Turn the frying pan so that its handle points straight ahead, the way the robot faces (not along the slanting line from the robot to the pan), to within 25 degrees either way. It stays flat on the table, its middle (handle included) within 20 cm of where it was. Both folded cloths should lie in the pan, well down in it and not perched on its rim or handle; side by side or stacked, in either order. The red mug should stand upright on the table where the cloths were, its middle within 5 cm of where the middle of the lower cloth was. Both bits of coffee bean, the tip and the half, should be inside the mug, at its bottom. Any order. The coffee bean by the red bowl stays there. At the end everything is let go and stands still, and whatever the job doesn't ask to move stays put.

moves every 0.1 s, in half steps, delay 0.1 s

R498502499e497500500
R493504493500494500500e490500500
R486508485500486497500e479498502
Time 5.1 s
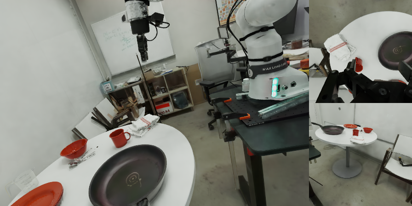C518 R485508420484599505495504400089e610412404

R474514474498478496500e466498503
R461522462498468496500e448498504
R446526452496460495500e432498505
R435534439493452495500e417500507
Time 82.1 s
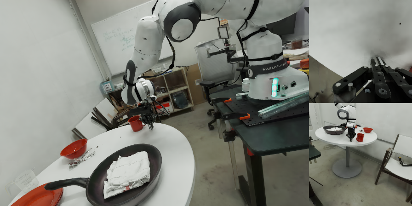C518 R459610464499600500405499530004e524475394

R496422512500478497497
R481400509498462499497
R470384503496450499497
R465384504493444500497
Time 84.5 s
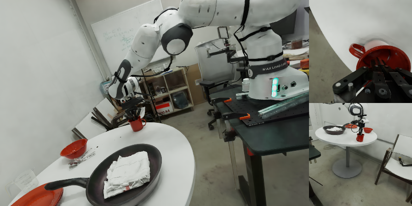C518 R435600479501600501407501463004e522485413

R490500497498496503497
R490494497498496503514
R488490499498496503509
R488488499498496503507
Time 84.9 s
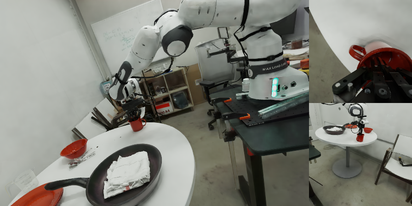C518 R435602479502600501407502463010e522486413

R490486497
R490486497
R491488496
R495490497
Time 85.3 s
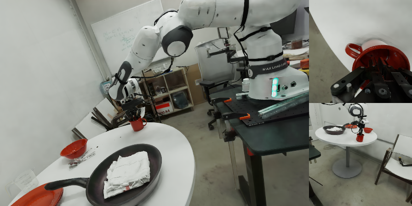C518 R434601479501600501407501462012e522486413

R498492496
R501494496
R503494495
R503496495
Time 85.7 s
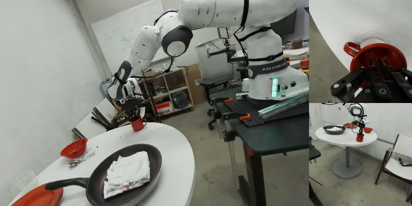C518 R433601479500600501408500461012e522486414

R503496495
R505496496
R505498496
R505498496
R505500496
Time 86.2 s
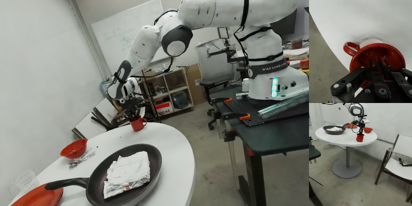C518 R433600479500600500408500461012e522486414

R504500498
R504500498
hold
hold
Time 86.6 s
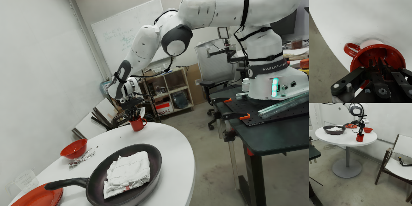C518 R434600479500600499408500461012e522486414

hold
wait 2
R500476500505490503500
R499450502507480507500
R494418501512466511500
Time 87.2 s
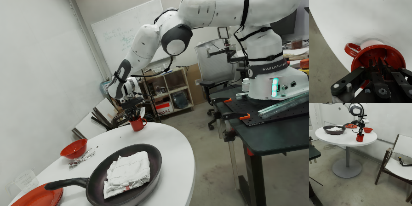C518 R434599478500600499409500459012e522484413

R490396500514458515500
R470408493517454514500
R454428489518452516500
R435464488520454514500
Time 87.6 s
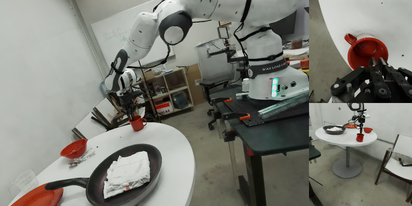C518 R430587476492600502419495441012e523475410

R423494487521458512500
R417520489521460512505
R407536492521460512505
R404552500522458514508
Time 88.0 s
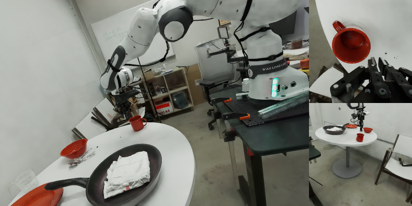C518 R421583471485599504434493425016e523474408

R403566504521456515505
R423556514519466511500
R430556516516470512500
R433552514516472512500
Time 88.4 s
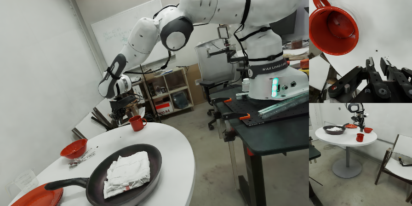C518 R411589468479598506449495414022e522483410

R434548509516474512500
R444542509515480510500
R450540508513482509500
R454536509511484508500
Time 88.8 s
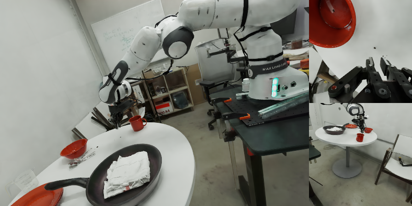C518 R406594467475597507459496409022e521490413

R459532510511484508500
R461530509511486508500
R464530509510488507500
R465530507509488509500
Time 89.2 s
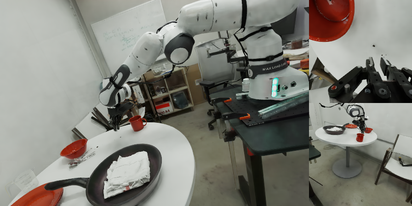C518 R402597467473596507465497406022e522496415

R467530506509488509500
R472528505508490506500
R477524505508492506500
R479520505508494506500
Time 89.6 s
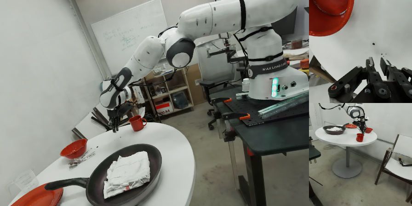C518 R400599467471595507468498405022e522500417

R485518504507496505500
R487516505507496505500
R487514505507496505500
R487512505507498505500
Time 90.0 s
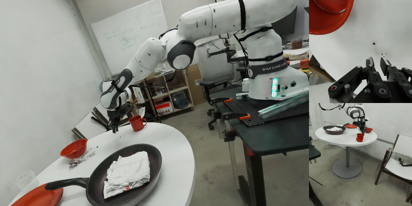C518 R399600467470595508470498405022e523502418

R486506500
R488498496
R491494496
R494492498
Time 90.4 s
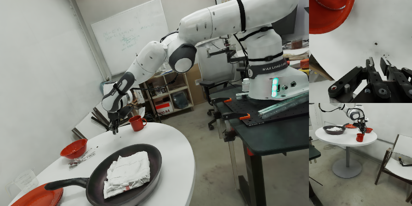C518 R398602468469594510472500404022e523505419

R499494502
R503498502
R506502502
R504502501
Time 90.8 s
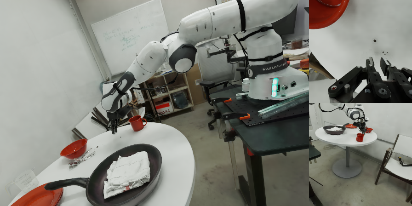C518 R397601468468594510471500404022e523506419

R506502499
R506502499
R506500499
R506500499
R506500499
R503500500
hold
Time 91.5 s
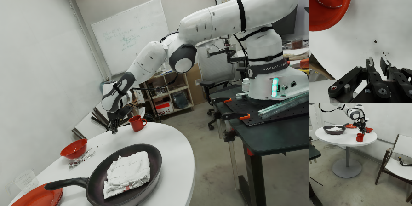C518 R398601468468594510470500405022e523506419

hold
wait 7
R511514495498500496500
R516524494497500493500
R518526496496500495500
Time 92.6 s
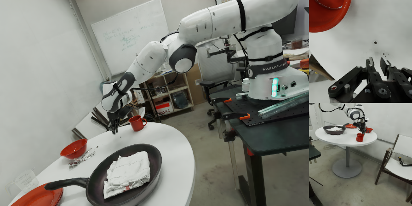C518 R398602468469595510470500404022e523506419

R515528496
R512528497500500497500
R507524493
R505522493
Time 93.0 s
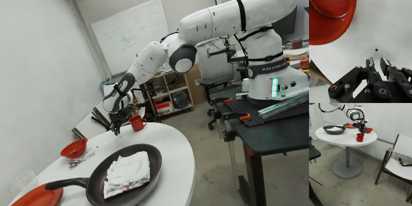C518 R401605467472596509470500405022e523506419

R505522493
R503520495500498500495
R502520497499498502495e505510511
R500518497499498502495
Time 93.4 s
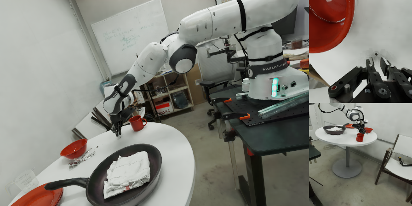C518 R402607467474596509470501405020e523506418

R500516497
R494510501
R493508503
R493508503
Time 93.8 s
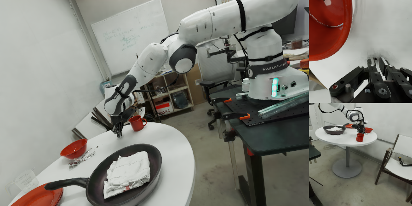C518 R404609466475597509471501404017e523507419

R494508501
R493508503
R492506501e503508512
R490504503
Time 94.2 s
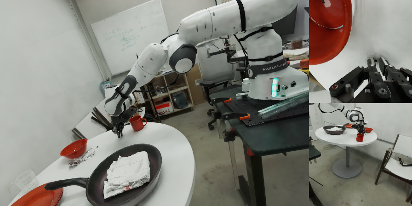C518 R404610466476597509471501404017e523507419

R490504503
R490504503
R492504501
R493504503
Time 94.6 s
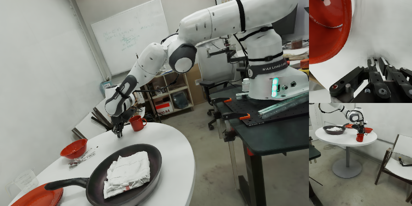C518 R403610466475596509471501404017e523507419

R496504502
hold
hold
R501504498500500497500
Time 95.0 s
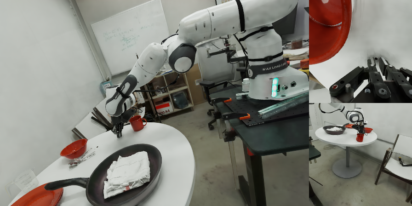C518 R403610466473596508470500405017e523507420

R503504500
R503504500500500497492
R503504500500500497492
R503504500500500497491
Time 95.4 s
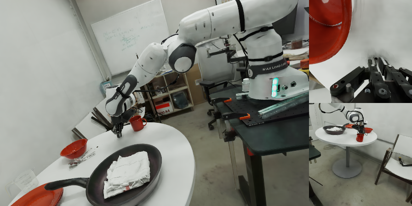C518 R403610466473596508470500404012e523507420

R503504500
R503504500500500497492
R502504501500500500495
R502504501
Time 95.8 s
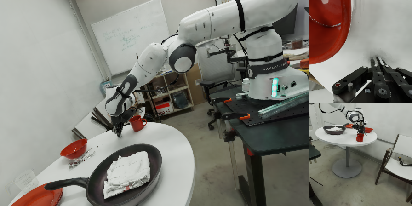C518 R403610466473596508470500404005e524507420

R502504501
R502504501
R502504501
R502504501
R502504501
R502504501
R502504501
R502504501
R502504501
R496496502
R493488503
R487474505502500504496
R480460508
R496436512500500500496
R516414516499500494496
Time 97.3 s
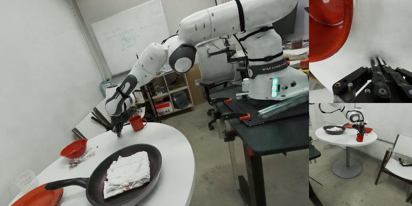C518 R402609467473596508471500404005e524506420

R543396519496500485496
R568382519492498477496
R581384514491496474496
R589394510491496474496
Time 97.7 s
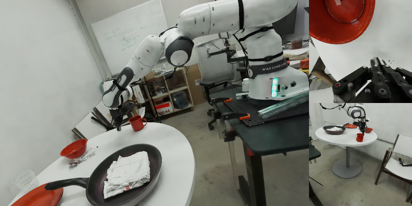C518 R406599472478597508469501405005e523498420

R596414507492496477496
R603430505491496479496
R607450505492496480496
R611460506491496481496
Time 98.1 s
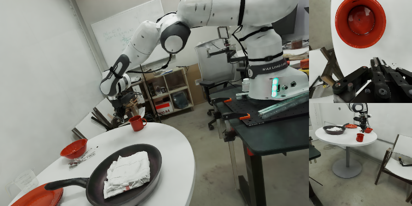C518 R416589476489599505468501405005e523484419

R607480505491494481496
R602494502491494481496
R575514495494494488496
R548524488495494494496
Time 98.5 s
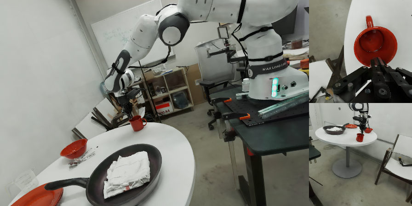C518 R430590480499600502468501405005e523478419

R528528485497494498496
R512514484499494502496
R500514486499494504496
R495512487498494506496e502492501
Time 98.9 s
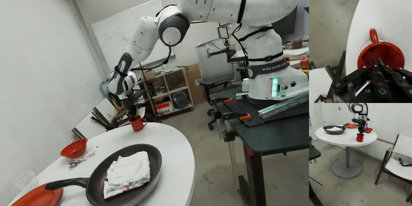C518 R436595480503600500468501405005e523478419

R491506489500494507496
R491506491500494507496
R491506496500494507496
R490504497500496507496
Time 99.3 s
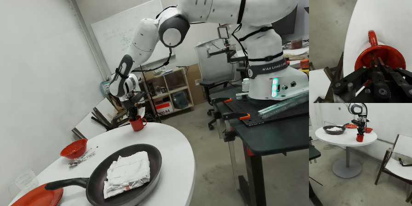C518 R436598478503600500469501405005e523480419

R490504497500496507496
R487506498500494507496
R487504498500494507496
R484502498500494507496
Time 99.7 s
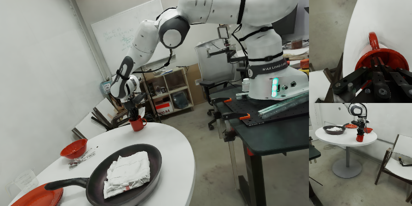C518 R437601478503600500468501405005e523481419

R482496497500494507514
R481492499500494507508
R481490499501494508506
R482488497500494507500
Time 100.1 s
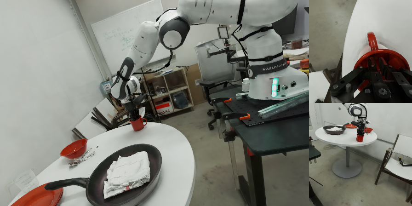C518 R437602478503600500468501405014e523482420

R484490498500494507500
R487490498500496507500
R491490499
R495490497
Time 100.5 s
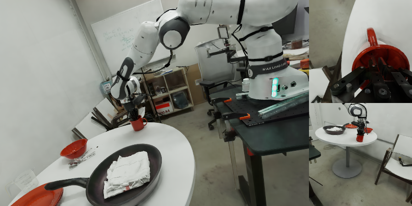C518 R435602479501600501470501405012e523482420

R501492496
R502492494
R505496496
R506498495
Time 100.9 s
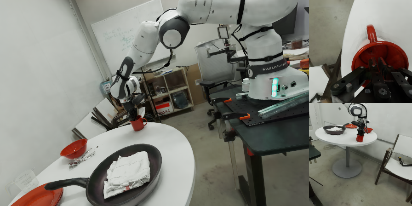C518 R434601479499600500471500404012e523481420

R508500496
R505500496
hold
hold
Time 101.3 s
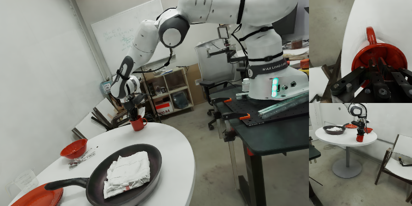C518 R435600478500600500471500404012e523480420

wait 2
R498474499
R498446499
R498406499
R500374500
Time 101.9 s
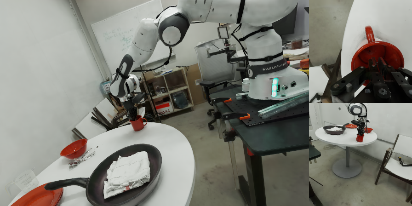C518 R434597478499600500470499404012e524478420

R491356499501500496532
R485352497499500492532
R478368496500500490540
R471384499503502490540
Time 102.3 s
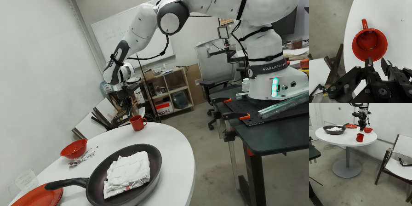C518 R430577477496600498472497404030e526468418

R479428505504504491535
R490466507504504491526
R502494511505504489516
R508506513505506489507
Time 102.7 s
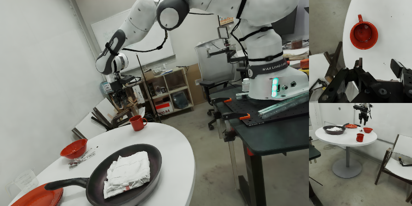C518 R426565476496600497473496404067e527465418

R507506515507506490500
R504506515507506490500
R501504513506504492500
R493500510505502496500
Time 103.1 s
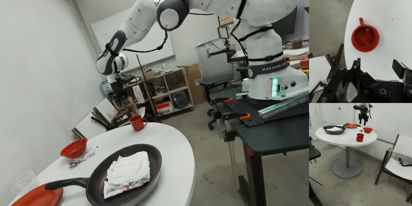C518 R428566477499600498471498404070e527465418

R491496506
R492494504
R496494502
R498496499
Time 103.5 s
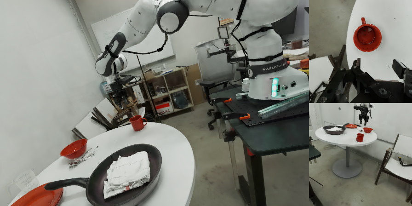C518 R427566478500600500470501404070e526467419

hold
hold
hold
hold
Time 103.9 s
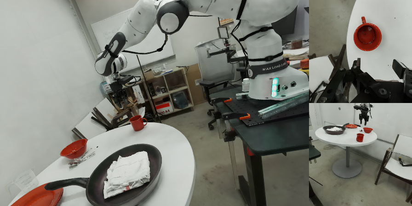C518 R426565478500600501471501404070e526467419

hold
hold
hold
hold
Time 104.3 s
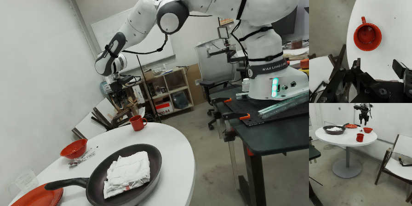C518 R426565478500600501471501404070e526467419

hold
hold
hold
hold
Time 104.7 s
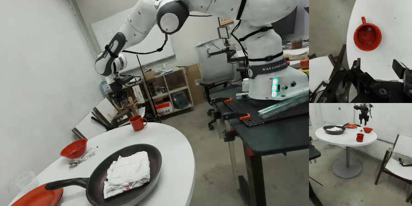C518 R426565478500600501471501404070e526467419

hold
hold
hold
hold
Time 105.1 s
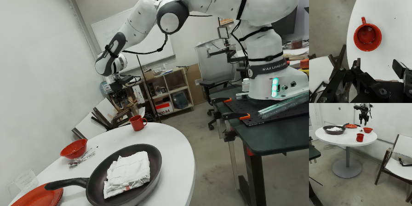C518 R427566478500600501470501404070e526467419

done
